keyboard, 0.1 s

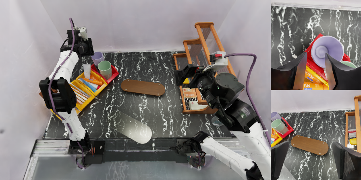R 206 469 368, -24 13 96, 95 25 20, 90. L -303 638 668, 3 60 80, 99 -10 3, 32. Camera 849, -2 86 51, 100 2 0

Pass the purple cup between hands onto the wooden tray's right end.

L> f9 w5
